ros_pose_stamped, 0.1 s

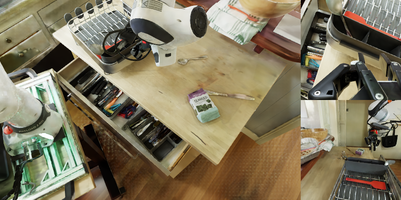R 446 49 218, -21 65 -73, 83 51 22, 29. Camera 242 -433 778, 22 40 -89, 88 -48 1
pose: {position: {x: 0.4461, y: 0.0491, z: 0.2176}, orientation: {x: -0.418, y: -0.831, z: -0.264, w: 0.256}}
gripper: {position: 0.0287}

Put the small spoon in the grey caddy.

pose: {position: {x: 0.4969, y: 0.0266, z: 0.2021}, orientation: {x: -0.377, y: -0.876, z: -0.222, w: 0.203}}
gripper: {position: 0.0280}
